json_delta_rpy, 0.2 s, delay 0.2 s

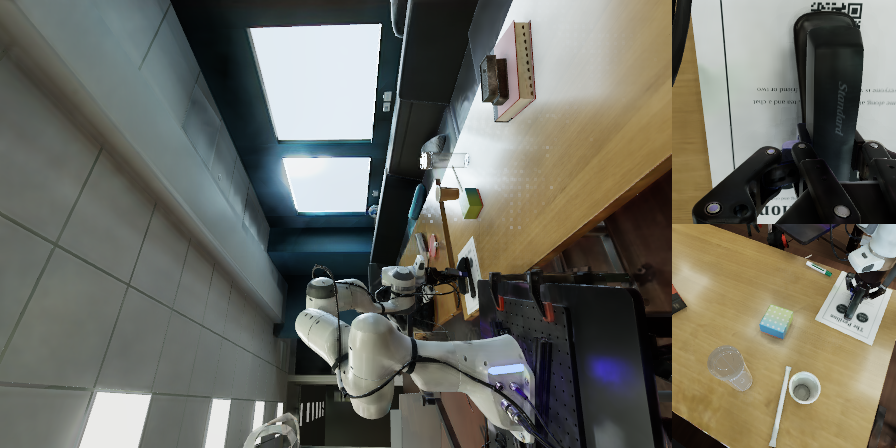R 217 591 33, 0 -1 -100, -33 94 -1, 31. Camera 207 -832 514, 16 99 4, 0 4 -100

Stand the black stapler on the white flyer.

{"arm": {"position": {"x": 0.1, "y": 0.8, "z": -0.4}, "rotation": {"roll": 0.1, "pitch": 0.0, "yaw": 0.0}, "grip": 0.08}}
